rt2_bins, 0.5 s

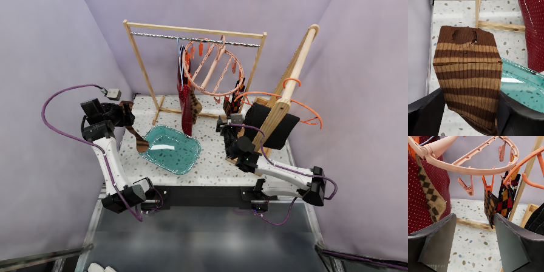R 270 -94 379, 98 9 15, 9 -100 3, 52. L 294 381 343, 85 -4 -52, -3 -100 2, 63. Camera -169 8 973, 49 0 -87, 1 -100 1

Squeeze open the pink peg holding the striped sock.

0 128 128 128 128 128 128 105 142 161 100 130 146 152 190
